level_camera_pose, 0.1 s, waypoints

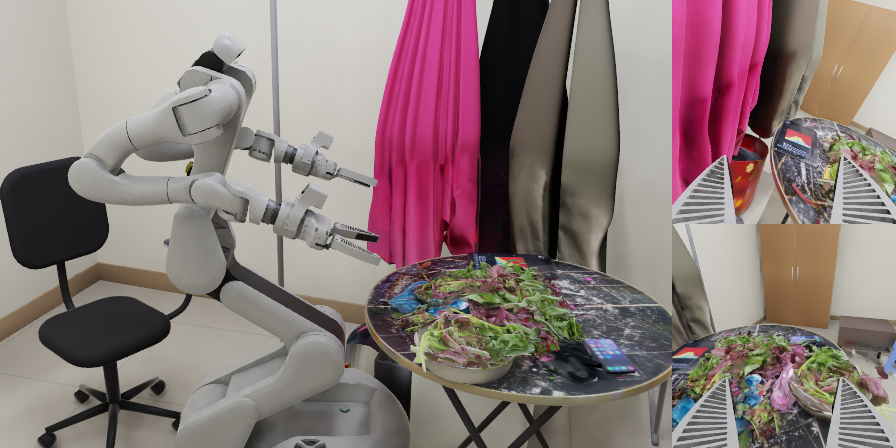R 90 626 1547, 93 36 0, -1 2 -100, 119. L 103 624 2059, 94 34 -2, 10 -32 -94, 118. Base. Camera 852, 0 34 94, 100 0 0
R522657637593536500499502400119 L526656765594534498510468406118 B500500500

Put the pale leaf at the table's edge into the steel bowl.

B504500505
